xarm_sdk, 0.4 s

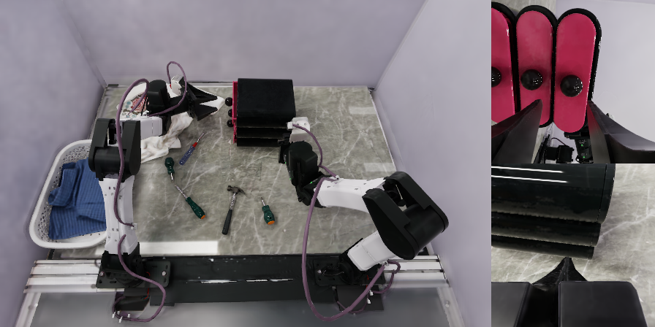R 380 -139 132, 97 11 -23, 11 -99 1, 0. L 532 98 149, 48 -87 -12, 8 -9 99, 51. Camera -123 9 860, 50 -2 -86, -2 -100 2
right.set_servo_cartesian([380.2, -139.3, 131.7, 176.4, -76.9, 10.0])
right.set_gripper_position(0)
left.set_servo_cartesian([532.2, 98.1, 149.0, 96.9, 1.6, 29.2])
left.set_gripper_position(522)

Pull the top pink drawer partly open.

right.set_servo_cartesian([380.2, -139.3, 131.8, 176.5, -77.0, 9.9])
right.set_gripper_position(3)
left.set_servo_cartesian([530.1, 92.5, 153.2, 96.3, 0.8, 28.3])
left.set_gripper_position(532)
